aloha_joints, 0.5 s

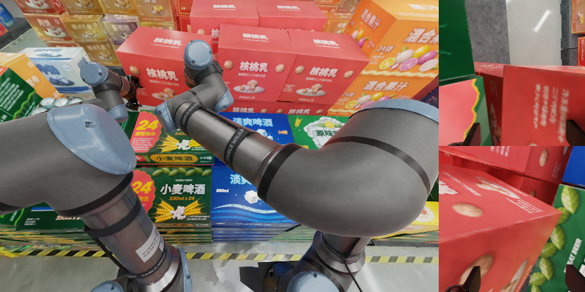R joints -52 -113 -86 -36 76 109, 726 70 1182, 58 15 -80, -77 -20 -60, 88. L joints -68 -118 -93 -26 73 -66, 781 341 1093, 60 -7 -80, 79 -10 60, 87. Camera 90 -10 1671, 56 -4 -83, -4 -100 2
[-1.184, -2.051, -1.631, -0.449, 1.277, -1.155, 1.00, -0.900, -1.977, -1.498, -0.633, 1.324, 1.907, 1.00]

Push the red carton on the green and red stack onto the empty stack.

[-1.190, -2.067, -1.607, -0.458, 1.280, -1.160, 1.00, -0.905, -1.988, -1.482, -0.639, 1.327, 1.903, 1.00]
